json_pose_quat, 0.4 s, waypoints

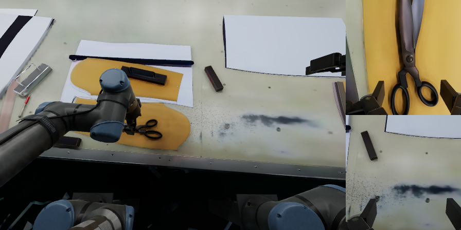R 373 -391 404, 44 -1 -90, -2 -100 0, 87. L 356 167 78, 0 0 -100, 99 -13 0, 74. Camera 74 7 759, 43 0 -90, 1 -100 0
{"right": {"position": [0.373, -0.391, 0.404], "rotation": [0.003, 0.974, -0.010, 0.228], "gripper": 0.087}, "left": {"position": [0.356, 0.167, 0.078], "rotation": [0.002, 0.753, 0.658, 0.001], "gripper": 0.074}}

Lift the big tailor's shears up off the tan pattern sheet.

{"left": {"position": [0.356, 0.167, 0.023], "rotation": [0.001, 0.754, 0.657, 0.000]}}
